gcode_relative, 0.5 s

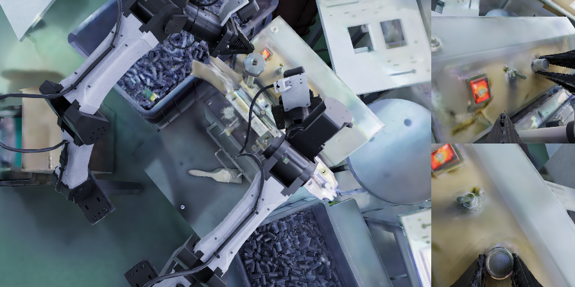R 599 26 318, 58 59 -55, 81 -45 38, 21. L 558 159 352, 56 -65 -51, -41 -76 51, 0. Camera 316 -47 953, 9 13 -99, 81 -59 0

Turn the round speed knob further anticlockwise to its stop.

T1 G91 G1 X0.3 Y-0.4 Z-1.5 A-0.1 B0.1 C0.4 S32.8
